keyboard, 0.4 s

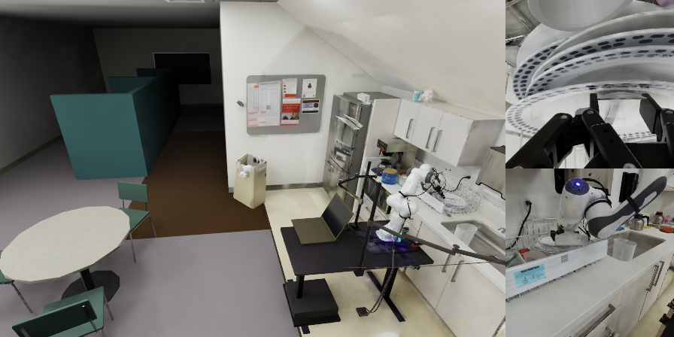R 1983 1437 2353, 64 76 -13, 29 -8 95, 46. Camera 1689, 0 43 90, 100 0 0

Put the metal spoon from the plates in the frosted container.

> x40
